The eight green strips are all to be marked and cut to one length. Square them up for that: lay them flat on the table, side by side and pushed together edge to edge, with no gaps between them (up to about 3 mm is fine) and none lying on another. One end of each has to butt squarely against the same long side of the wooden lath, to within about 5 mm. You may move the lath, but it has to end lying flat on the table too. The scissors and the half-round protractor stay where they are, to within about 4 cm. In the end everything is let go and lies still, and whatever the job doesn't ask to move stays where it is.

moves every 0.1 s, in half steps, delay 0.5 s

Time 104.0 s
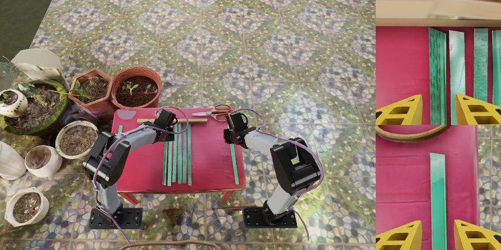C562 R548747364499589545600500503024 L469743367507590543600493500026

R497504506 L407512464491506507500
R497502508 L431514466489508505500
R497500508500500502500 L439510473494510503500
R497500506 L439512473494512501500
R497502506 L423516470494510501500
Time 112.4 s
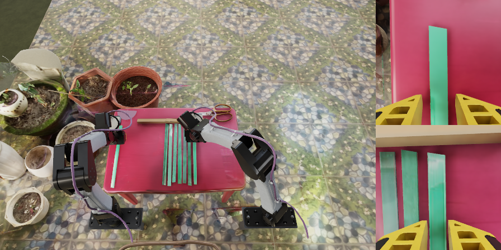C562 R503748366495592539600505500014 L412749364500590544600500501026

R500494500 L501506494
R500494500 L499506494
R500494500 L499506494
R500494500 L499506494
R500494500 L499506494
R500494500 L499506494
R500494500 L499506494
R498494500 L501506494
R498494500 L501506494
R498494500 L501506494
R498494500 L499506494
R498494500502500500514 L499506494496500500475
R498494500502500500511 L499506494496500500475
R498494500502500500509 L503506492496500500487
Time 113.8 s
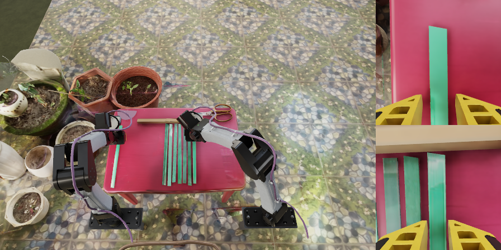C562 R503748366495591540600506500014 L412749364500590544600500501026

L503506492496500500487
L503506492496500500487
L501506492
R500496498 L503492492
R500488498502498500500 L503480492
R500478496 L515458492
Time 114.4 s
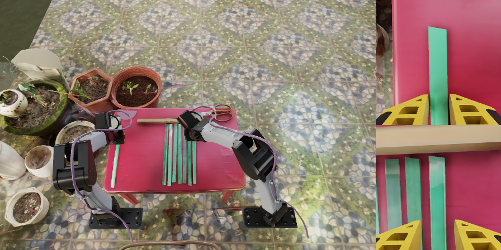C562 R503747366495591541600506499025 L411749365499590544600500501015

R501472494500498502500 L529434495498500498490
R503476488494498499500 L555428494
R508482481488498497500 L577424498504500496490
R507488477485498494500 L576428502509496495490
R507494469481498494481 L576438504509492495490
R508496463478498496481 L574446504511490495490
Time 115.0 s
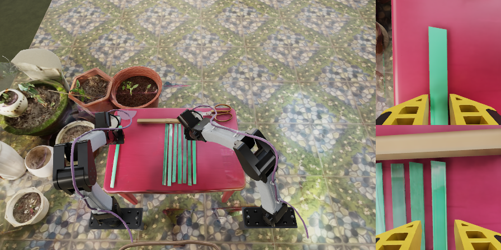C562 R503743367493590543600508499025 L412748363500591540600500501015

R509500455476496497492 L582448507511490495490
R506504458478496498500 L559448510513490495490
R505504456476496499500 L559448514515490496490
R503504452472496499500 L563452513515488496490
R504504446470496499500 L581454511515490494490
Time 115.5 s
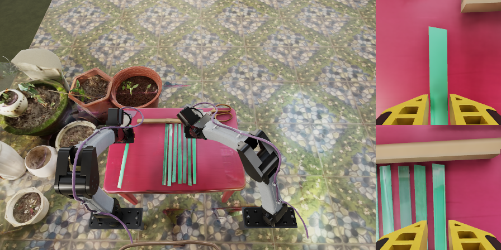C562 R504739365496592540600505499003 L430743361503593537600498496015

R503504452474496499500 L563458513513492493490
R508508447470496499500 L561466515511490493490
R508508443466498498500 L563474513509488495490
R506506442468498499500 L565482511508490497490
R506510440466498496500 L570494507507492495490
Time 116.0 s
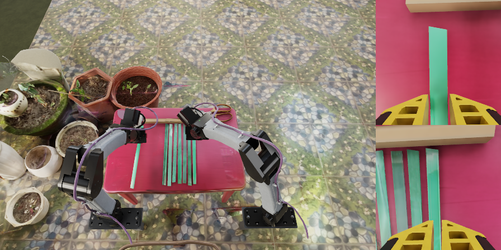C562 R505739362496594533600504499003 L443741361504592538600497496015

R509514439464496496500 L555500512507490495490
R508514443468496497500 L542496519509490495490
R508522441468496497500 L532498524513490495490
R510526443468498495500 L525496529515492494490
R508528445468498495500 L521494532517492494490
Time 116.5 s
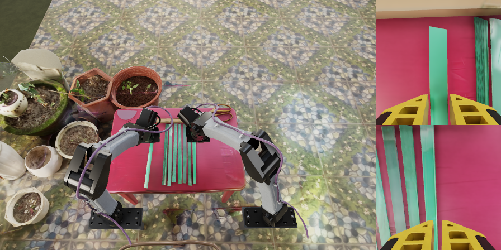C562 R506738356498598521600503498003 L458741360506592539600495496015

R508532447470498495500 L516494534515494496490
R507536451472498495500 L515490532513494495490
R507540452472498495500 L512488534511496495490
R507542454472498495500 L512482534513496495490
R509546455475498493500 L512484534511496495490
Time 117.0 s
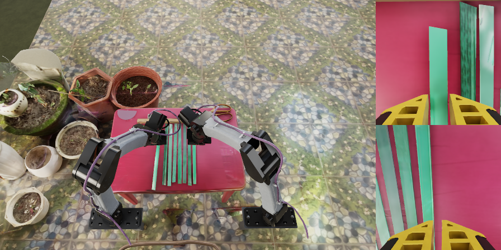C562 R507739351498599513600502499003 L461746360505593537600495498015

R511552457475498493500 L509486531511496495490
R513556457475498491500 L509488531508496497490
R513554457475498491500 L507486525508496497490
R512554459475498491500 L508486519508498497490
R512554459475498491500 L504484515506498497490
